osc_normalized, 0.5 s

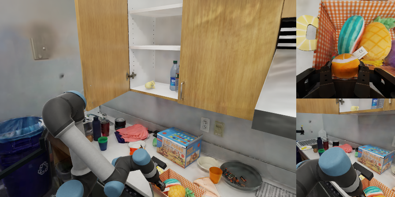R 391 -215 100, 45 -5 -89, -12 -99 0, 42. Camera -295 -716 873, 73 62 -30, 65 -76 0

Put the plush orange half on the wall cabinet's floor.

[-0.045, 0.028, 0.325, 0.004, -0.001, 0.001, 0.95]
